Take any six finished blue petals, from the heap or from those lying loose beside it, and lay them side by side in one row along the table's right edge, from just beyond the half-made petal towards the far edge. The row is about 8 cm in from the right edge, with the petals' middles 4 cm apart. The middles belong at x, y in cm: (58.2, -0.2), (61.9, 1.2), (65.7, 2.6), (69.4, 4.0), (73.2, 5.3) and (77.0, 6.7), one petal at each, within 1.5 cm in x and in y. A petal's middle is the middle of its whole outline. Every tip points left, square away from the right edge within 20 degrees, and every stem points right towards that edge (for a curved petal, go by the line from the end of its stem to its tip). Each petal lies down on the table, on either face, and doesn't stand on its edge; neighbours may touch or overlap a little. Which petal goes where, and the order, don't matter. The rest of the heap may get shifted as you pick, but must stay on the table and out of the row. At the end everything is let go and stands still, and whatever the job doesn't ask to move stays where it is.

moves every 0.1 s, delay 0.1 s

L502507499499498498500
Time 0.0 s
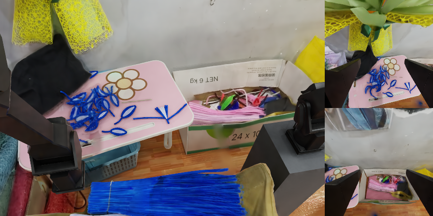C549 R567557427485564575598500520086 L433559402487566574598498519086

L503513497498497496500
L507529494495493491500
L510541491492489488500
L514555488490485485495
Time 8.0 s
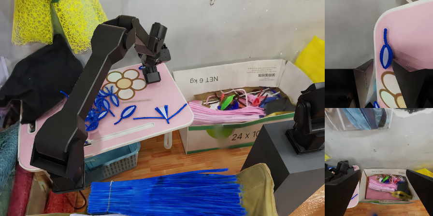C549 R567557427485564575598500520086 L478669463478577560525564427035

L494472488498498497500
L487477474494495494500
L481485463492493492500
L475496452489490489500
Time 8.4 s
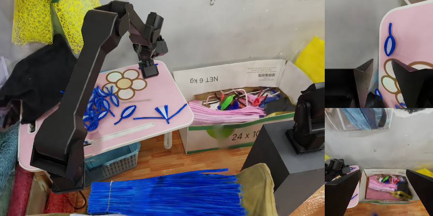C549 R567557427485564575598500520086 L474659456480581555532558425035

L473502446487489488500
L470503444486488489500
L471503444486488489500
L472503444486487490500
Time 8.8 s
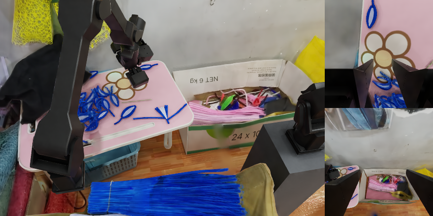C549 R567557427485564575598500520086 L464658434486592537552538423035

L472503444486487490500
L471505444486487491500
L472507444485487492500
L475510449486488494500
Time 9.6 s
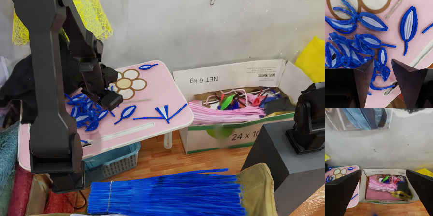C549 R567557427485564575598500520086 L444663396499600501579501438035

L500501497
hold
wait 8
L500504500
L500509501
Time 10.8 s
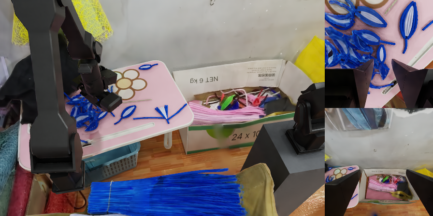C549 R567557427485564575598500520086 L444663395499600500579501439035

L501519500
L501526501
L500522501
L500515501
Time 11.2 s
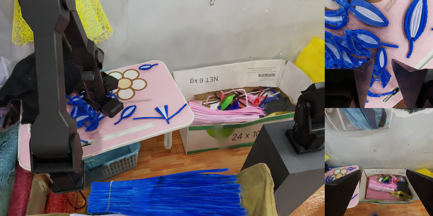C549 R567557427485564575598500520086 L444672395499600500579501439035

L500507501500500500466
L500502500500501500466
L500500500500501500480
L500501499500500500482
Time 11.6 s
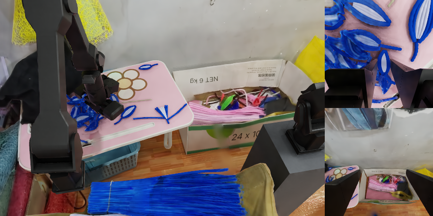C549 R567557427485564575598500520086 L444673395499600500579501439020

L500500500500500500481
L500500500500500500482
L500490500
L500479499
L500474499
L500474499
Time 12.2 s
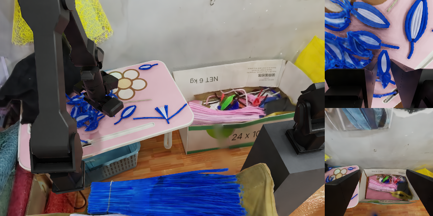C549 R567557427485564575598500520086 L444668396499600500579501439020

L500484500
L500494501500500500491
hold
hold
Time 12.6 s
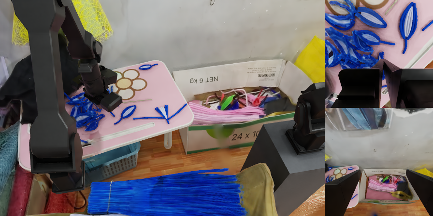C549 R567557427485564575598500520086 L444663395499600500579501439000

hold
L500500500
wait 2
L500500500500500500540
L500500500500500500540
L500500500500500500531
L500500500500500500510
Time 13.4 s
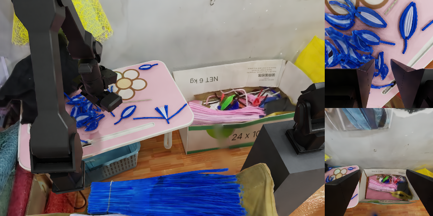C549 R567557427485564575598500520086 L444663395499600500579501439037

hold
hold
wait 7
L498500497503502503495
L497500494505503506495
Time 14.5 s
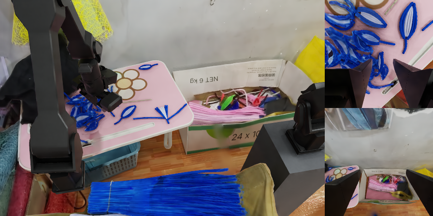C549 R567557427485564575598500520086 L444663395499600501579502439035

L493503489511506512489
L491506486515509516491
L490513489512508514494
L491517495508505510500
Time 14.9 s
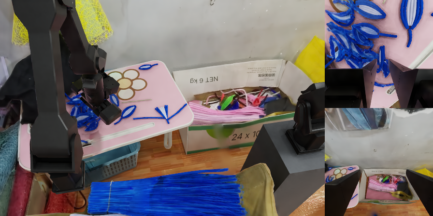C549 R567557427485564575598500520086 L442665391484597516571523434022

L494514500504502505500
L497510500
L498503502500500501479
L499502498499500500480
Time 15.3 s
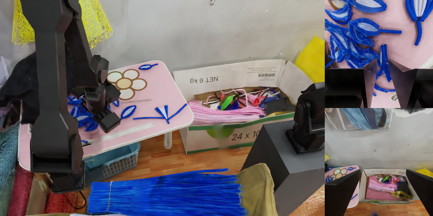C549 R567557427485564575598500520086 L440669390478595522567531433013

L499500500500500500495
hold
hold
hold
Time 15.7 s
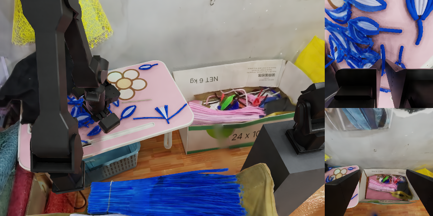C549 R567557427485564575598500520086 L440670390478595522567531433004

L501495498499500499497
L502490497498500498497
L503479497491500491497
L503471496484500485497
L502474497484500485497
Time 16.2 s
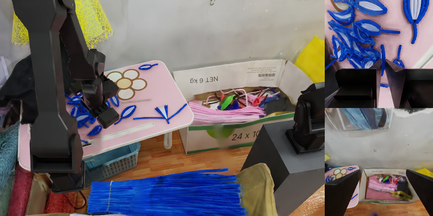C549 R567557427485564575598500520086 L440662389489599510570515430004

L502483497487500488497
L501492501495500494497
L501498499
hold
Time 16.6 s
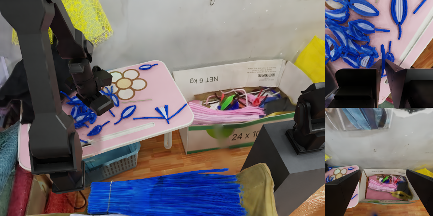C549 R567557427485564575598500520086 L441658389500600500571500430004

hold
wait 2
L503500505501495500497
L506500510502489501497
L514499523506474501497
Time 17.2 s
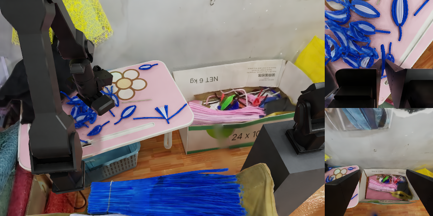C549 R567557427485564575598500520086 L442658390499600501574501433004

L521499533509462501497
L528499543513451500497
L530498548515446499497
L531498550517444495497
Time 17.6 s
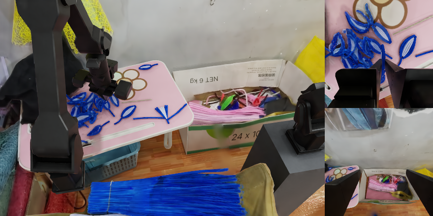C549 R567557427485564575598500520086 L450658404494599512598508483004

L531498550518444494497
L531498550519445491497
L532498549520446489497
L532498549521447486497
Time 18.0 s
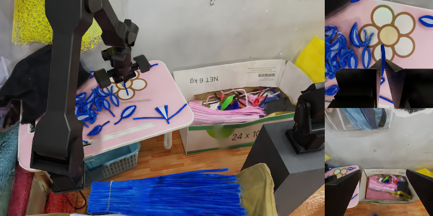C549 R567557427485564575598500520086 L464658426484594530575491565004

L531498549522448484497
L531500549523449482497
L531503549524451481497
L526512542521459482497
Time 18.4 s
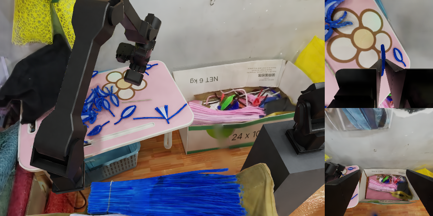C549 R567557427485564575598500520086 L477659446477586545510456589004

L522519534518467484497
L511514518510483491497
L504505506503494497497
hold
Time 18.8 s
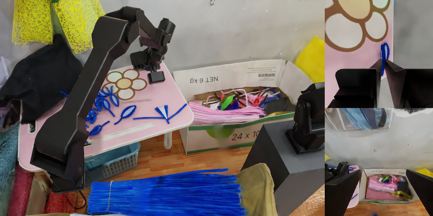C549 R567557427485564575598500520086 L482664454473582551478443579004

hold
hold
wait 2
L502506501500499499497
L503512503500498498497
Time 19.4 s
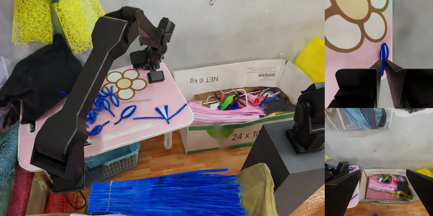C549 R567557427485564575598500520086 L482664455473582551478443579004

L503516504499497498497
L503516504499497498497
L502510503
L501505501
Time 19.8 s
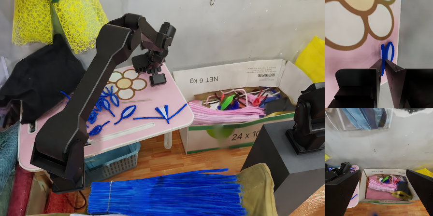C549 R567557427485564575598500520086 L483670456473583549473444579004

L500502500500500500515
L500501499500500500515
L500501499499500500514
hold
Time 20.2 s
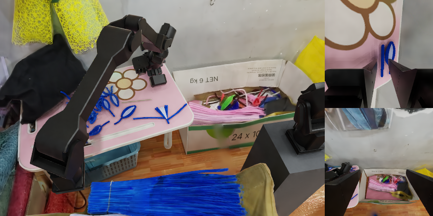C549 R567557427485564575598500520086 L483671456473583549473444579018

hold
hold
hold
L502498494499501499500
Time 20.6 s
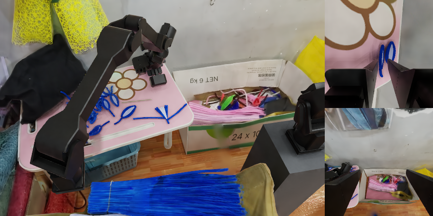C549 R567557427485564575598500520086 L483671456473583549473445579018

L504495489498500499500
L505490487497500499500
L505484487497500499500
L502489492
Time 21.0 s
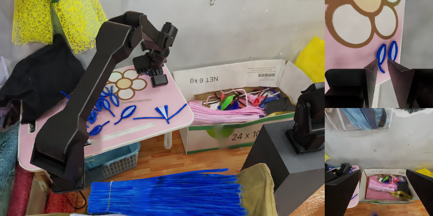C549 R567557427485564575598500520086 L485667451475585546473448581018

L501496497
hold
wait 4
L496497495497503501500
L492495490495506502500
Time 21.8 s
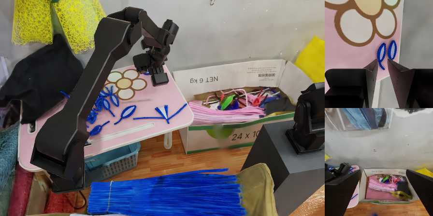C549 R567557427485564575598500520086 L485666450475585546473449581018

L484488477490514503500
L478484466486520505500
L471487456483527506500
L469492450481531506500
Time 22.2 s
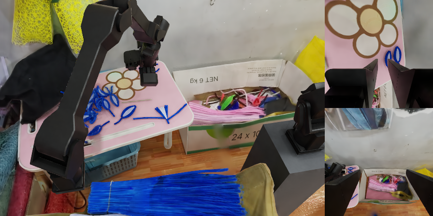C549 R567557427485564575598500520086 L477659438481592535498464593018

L466499448481533504500
L466502449481533502500
L466506448482534501500
L467508448483535499500
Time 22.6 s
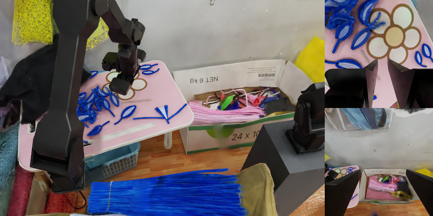C549 R567557427485564575598500520086 L463659417491598516543489590018

L471510453486532498500
L475511459488528497500
L482509472492519498500
L489506483495512498500
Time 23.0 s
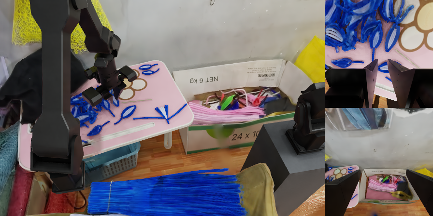C549 R567557427485564575598500520086 L454662402498600503572499570018

L496502493498505499500
L499500498
hold
hold
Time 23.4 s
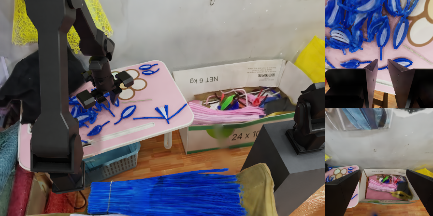C549 R567557427485564575598500520086 L452663399500600500577500564018

hold
L500505500
L499509501
L499519500
L499526500
L499522501
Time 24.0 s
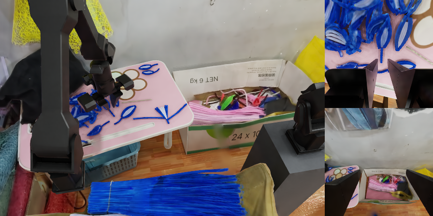C549 R567557427485564575598500520086 L452668399500600500576500564018

L499516500
L500507501500500500482
L500503500500500500482
hold
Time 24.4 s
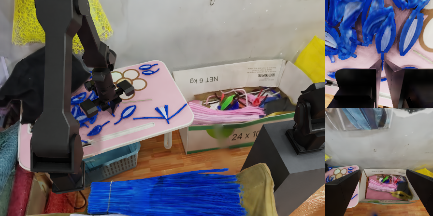C549 R567557427485564575598500520086 L452674399500600500576500564003

hold
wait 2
L500489499
L500479499
L500474499
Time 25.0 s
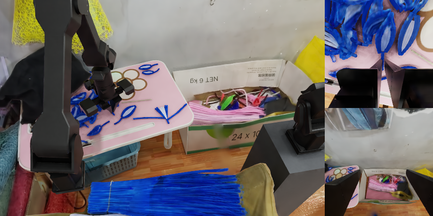C549 R567557427485564575598500520086 L452671399500600501576500564002

L500474499
L500484500
L500495500
hold
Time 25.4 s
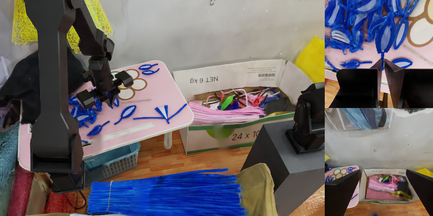C549 R567557427485564575598500520086 L452663399500600500576500564002

hold
L505498505501496500498
L510496510502493500498
L521490525506482501498
L529487536508474501498
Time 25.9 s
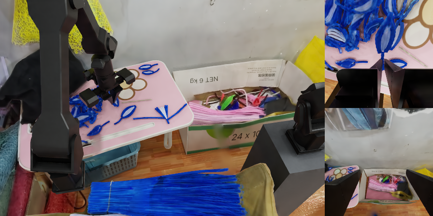C549 R567557427485564575598500520086 L455662402500600502571499570002

L539487547511466500498
L544491551512462499498
L545495553513460497498
L546496553514461496498
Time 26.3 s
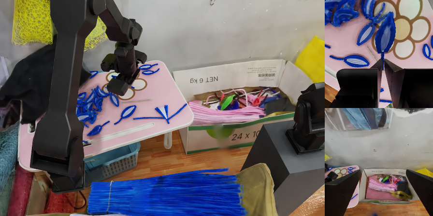C549 R567557427485564575598500520086 L470659421495599515531487594002

L545500553514462494498
L545503553515462493498
L538513545513468493498
L531519538511474493498
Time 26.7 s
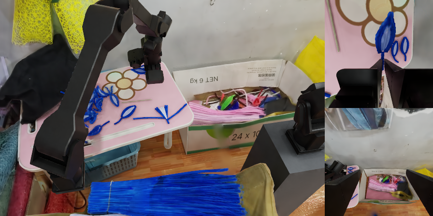C549 R567557427485564575598500520086 L488660442489595530479468592002

L518524523506484496498
L510524513503491498498
L504518504501497499498
L500512502
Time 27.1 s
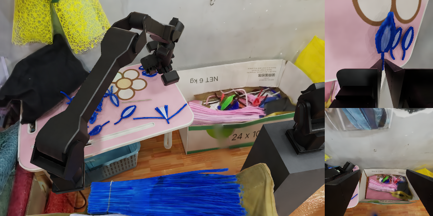C549 R567557427485564575598500520086 L495671450486593535459463583002

L500504501501500500515
L501502500500500500515
L500501500500500500513
hold
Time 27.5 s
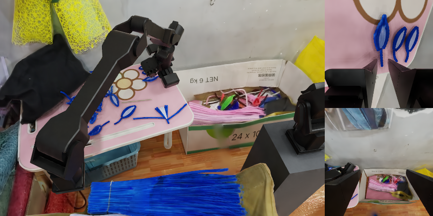C549 R567557427485564575598500520086 L495672450487593535459462583016

hold
hold
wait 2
L500494500
L498488500
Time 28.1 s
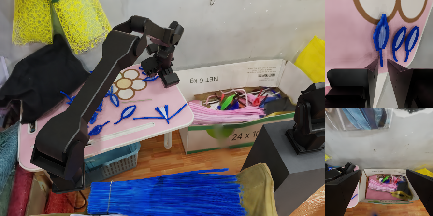C549 R567557427485564575598500520086 L495671450487593535459462583016

L494477495498505502500
L488468490496510503500
L475474479491523506514
L465484470487533509514
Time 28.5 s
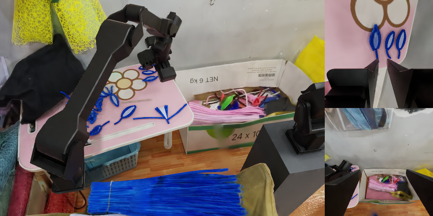C549 R567557427485564575598500520086 L490660446488594532473466590025

L454496462484544510518
L449501458483550509512
L447506456484553507506
L448509456484553505500
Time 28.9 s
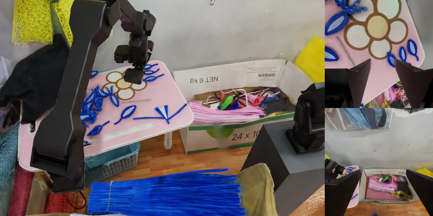C549 R567557427485564575598500520086 L473659432494598518530485594044

L453511460487548502500
L458512465488543500500
L472509476492530499500
L483505485495519499500
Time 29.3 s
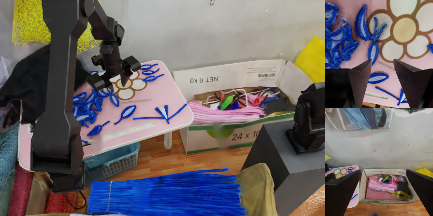C549 R567557427485564575598500520086 L455663417499600502581499559042

L493502493498508500500
L499501498
hold
hold
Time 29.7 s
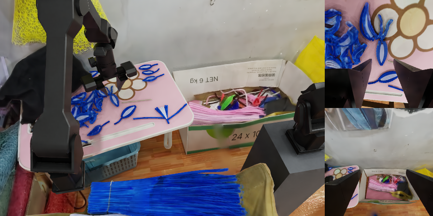C549 R567557427485564575598500520086 L452663414500600500587500549042

hold
hold
L500505501
L500509501
L500518501
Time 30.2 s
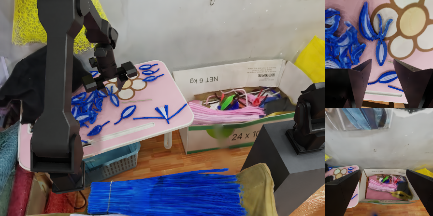C549 R567557427485564575598500520086 L452664415500600500587500549042

L500525502
L500522501
L500515501
L500507501500500500466
